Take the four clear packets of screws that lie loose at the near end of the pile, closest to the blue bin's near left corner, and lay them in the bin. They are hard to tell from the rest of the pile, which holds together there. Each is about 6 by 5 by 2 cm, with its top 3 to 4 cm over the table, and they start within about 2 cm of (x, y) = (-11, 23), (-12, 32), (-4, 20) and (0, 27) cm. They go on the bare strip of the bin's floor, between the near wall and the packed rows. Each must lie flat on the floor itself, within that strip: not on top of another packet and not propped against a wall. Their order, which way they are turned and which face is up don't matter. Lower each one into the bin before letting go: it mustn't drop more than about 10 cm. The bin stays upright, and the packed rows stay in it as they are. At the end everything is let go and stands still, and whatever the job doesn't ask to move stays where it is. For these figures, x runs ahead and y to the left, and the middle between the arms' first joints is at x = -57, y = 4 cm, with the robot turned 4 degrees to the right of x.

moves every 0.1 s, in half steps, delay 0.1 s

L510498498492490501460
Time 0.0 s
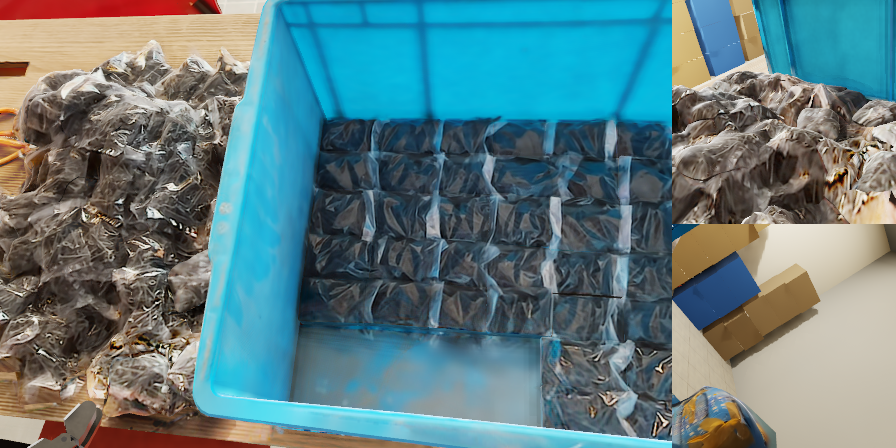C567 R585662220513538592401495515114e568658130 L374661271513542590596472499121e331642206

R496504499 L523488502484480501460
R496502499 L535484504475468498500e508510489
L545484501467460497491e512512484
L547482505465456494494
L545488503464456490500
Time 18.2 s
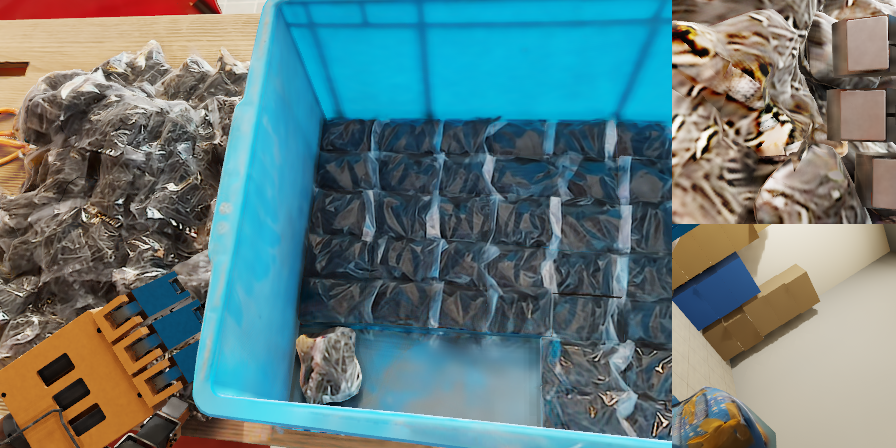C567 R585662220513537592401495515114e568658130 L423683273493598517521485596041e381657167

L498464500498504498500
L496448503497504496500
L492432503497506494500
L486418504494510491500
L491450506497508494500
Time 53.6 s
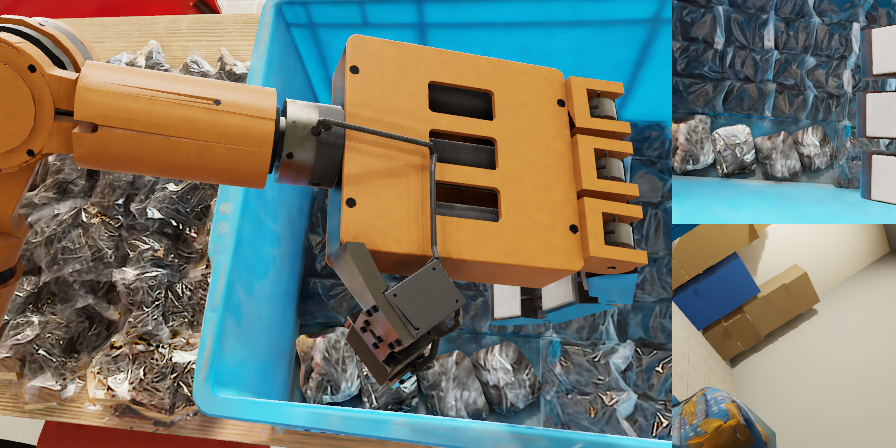C567 R585662220513537592401495515114e568658130 L497613275452587486558543569061e403596244

L494496499
hold
hold
hold
hold
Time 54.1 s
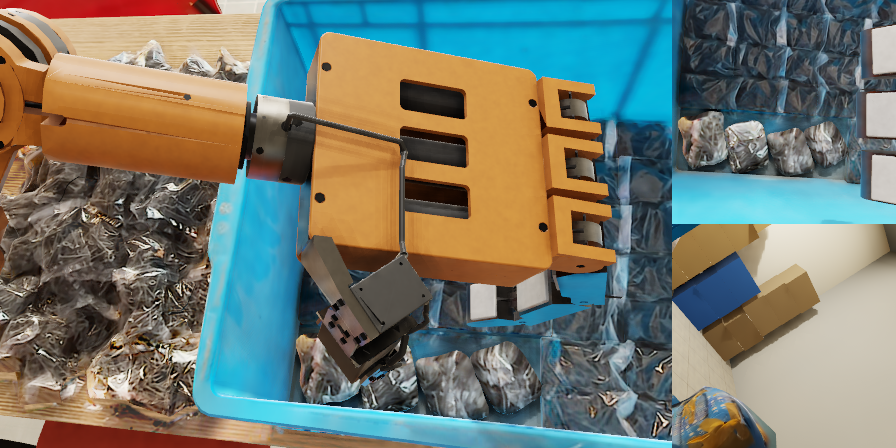C567 R585662220513537592401495515114e568658130 L494613275451586486558544569061e401596245

hold
hold
hold
hold
hold
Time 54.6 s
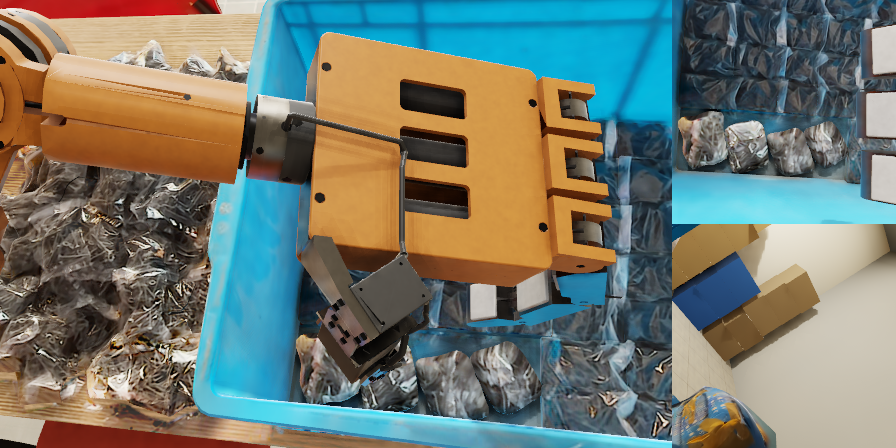C567 R585662220513537592401495515114e568658130 L494613275451586486558544569061e401596245

hold
hold
hold
hold
hold
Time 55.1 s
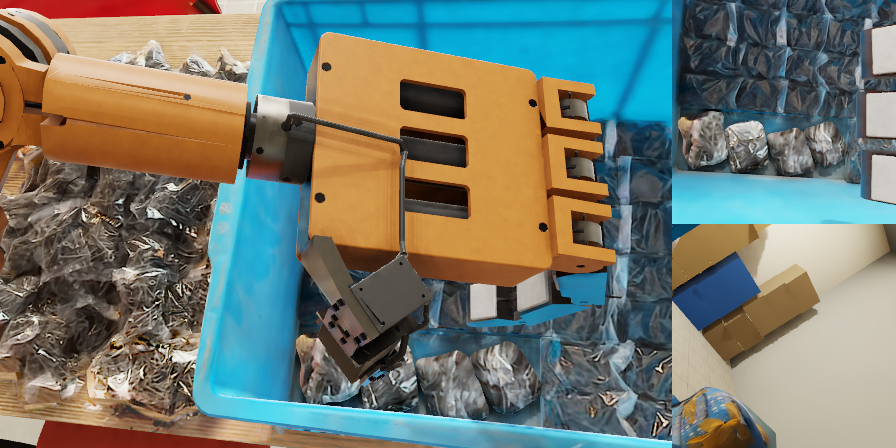C567 R585662220513537592401495515114e568658130 L494613275451586486558544569061e401596245

done
